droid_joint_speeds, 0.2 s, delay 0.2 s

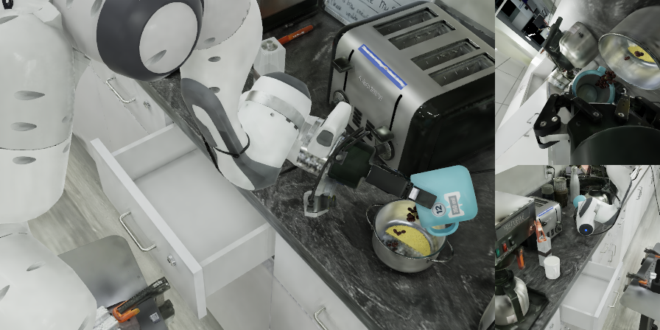R joints 24 25 -6 -129 -101 105 107, 608 -46 129, 56 -82 -10, 54 45 -71, 84. Camera 79 -459 888, 30 60 -74, 89 -45 0

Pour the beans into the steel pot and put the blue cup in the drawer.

[0.04, 0.10, 0.01, 0.05, 0.05, -0.17, 0.19, 0.50]
